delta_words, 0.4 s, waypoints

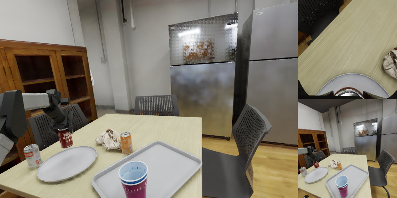R -471 319 715, -15 74 66, 97 -1 23, 55. Camera 452, -2 23 97, 100 8 0

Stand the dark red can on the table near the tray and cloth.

R right 55 up 28 near 11 tipaway 3 cw 6 tipleft 1 close 10
